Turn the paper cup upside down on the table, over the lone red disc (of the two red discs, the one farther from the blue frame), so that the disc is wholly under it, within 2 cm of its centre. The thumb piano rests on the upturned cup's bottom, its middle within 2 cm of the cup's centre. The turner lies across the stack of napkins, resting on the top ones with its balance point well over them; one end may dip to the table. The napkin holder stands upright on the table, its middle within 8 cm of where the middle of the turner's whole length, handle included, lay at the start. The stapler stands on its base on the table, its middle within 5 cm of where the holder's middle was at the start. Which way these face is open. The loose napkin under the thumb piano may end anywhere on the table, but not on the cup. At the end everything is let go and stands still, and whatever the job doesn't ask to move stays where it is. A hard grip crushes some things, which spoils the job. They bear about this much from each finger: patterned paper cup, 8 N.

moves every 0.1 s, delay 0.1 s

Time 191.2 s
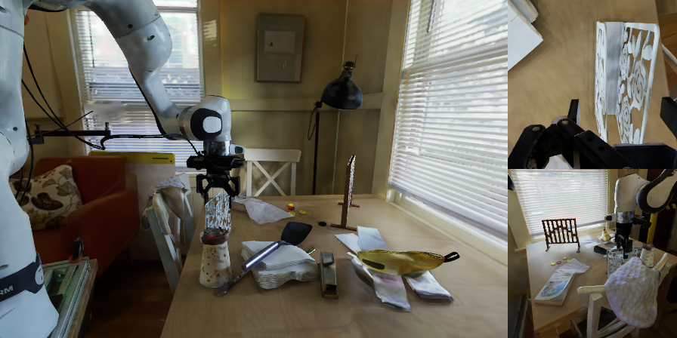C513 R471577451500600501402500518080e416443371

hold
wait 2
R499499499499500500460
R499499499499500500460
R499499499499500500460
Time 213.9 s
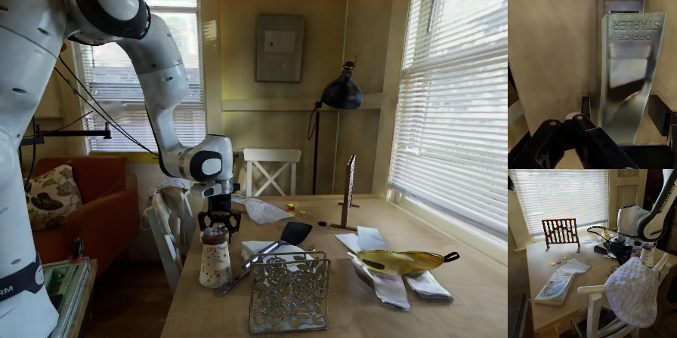C513 R473606445500600499600500498060e425453386

R497500497
R497500497
R497500498
R498500498
hold
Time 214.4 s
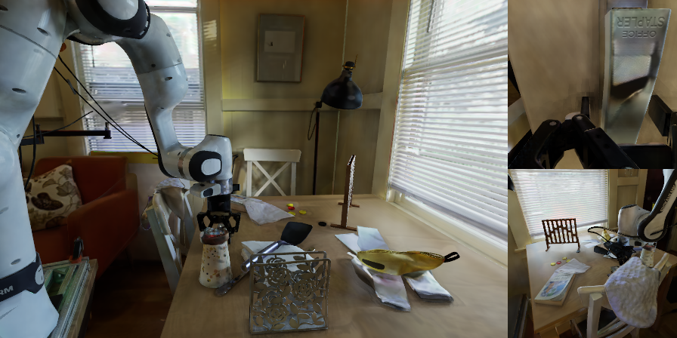C513 R472606444499600499600501498060e425453386

hold
R500492500
R501484501
R500464500
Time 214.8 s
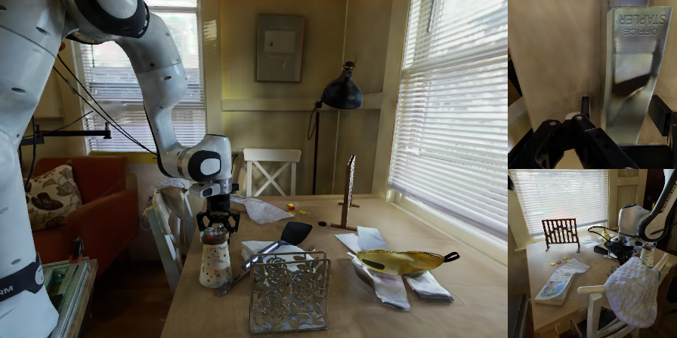C513 R472605444500600500600500498060e424452385

R499447499
R497433497
R495426497
R492435497
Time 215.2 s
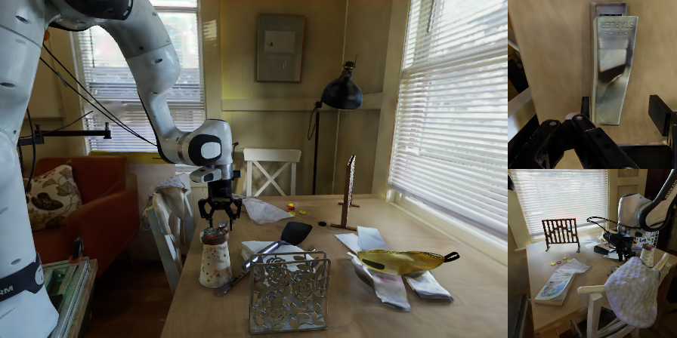C513 R474589445502600499600498498060e417446378

R491448497500500503500
R490470497500500504500
R491488498500499504500
R492499499500499504500
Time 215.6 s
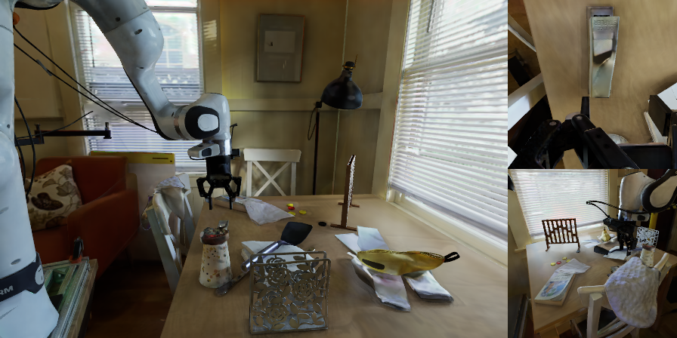C513 R474575444503600500600497497060e410441371

R493503500499499504500
R494502501500499504500
R495501502500499504500
R497501502500499504500
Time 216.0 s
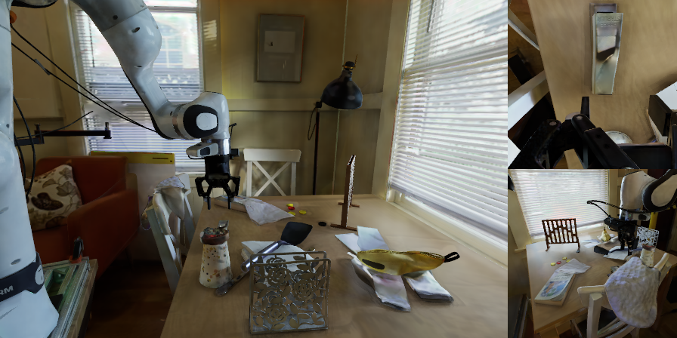C513 R472576444502600499600498497060e409441370

hold
R502500502
R503500502
R503501502
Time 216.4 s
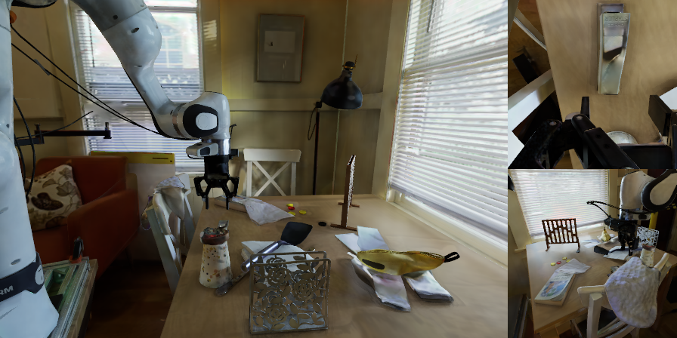C513 R471575444499600499600500498060e410441370

R502502501
R502502501
R501502501
R501502501
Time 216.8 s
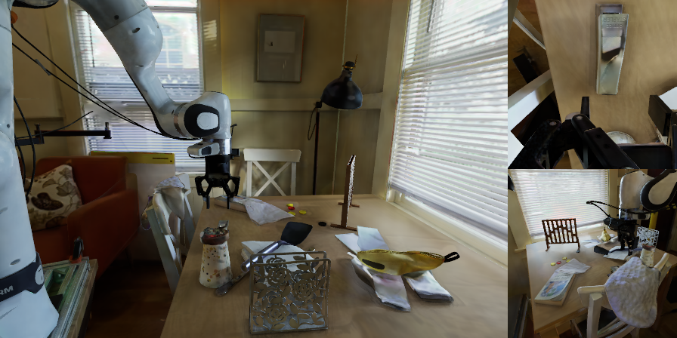C513 R472575444499600499600501498060e410441371

hold
hold
hold
hold
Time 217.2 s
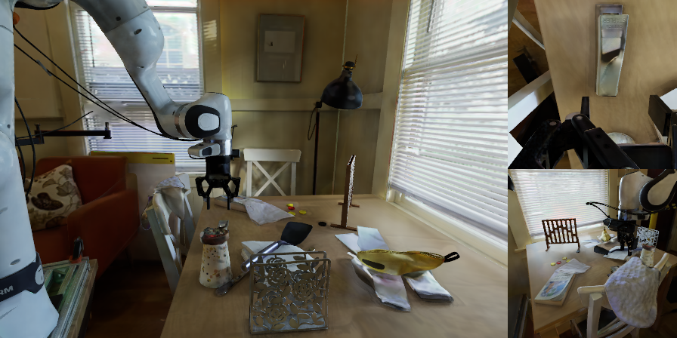C513 R472576444499600499600501498060e410441371

hold
hold
hold
hold
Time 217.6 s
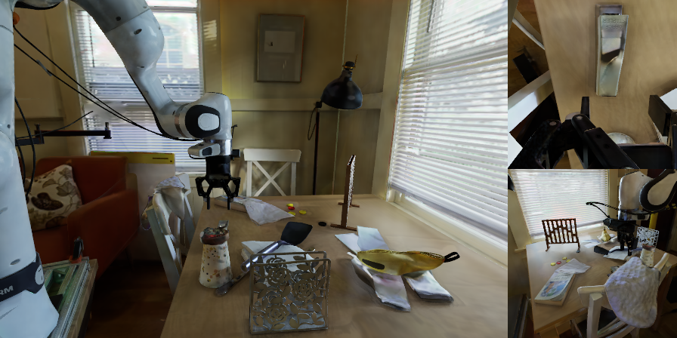C513 R472576444499600499600501498060e410441371

hold
hold
hold
hold
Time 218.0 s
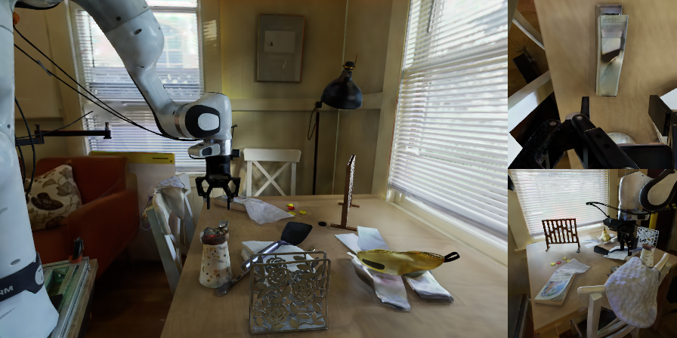C513 R472576444499600499600501498060e410441371

hold
hold
hold
hold
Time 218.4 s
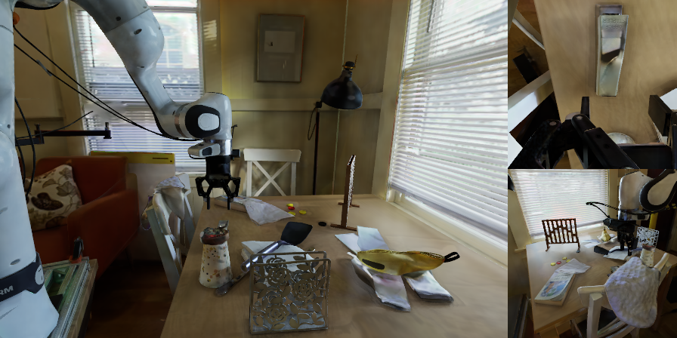C513 R472576444499600499600501498060e410441371

done
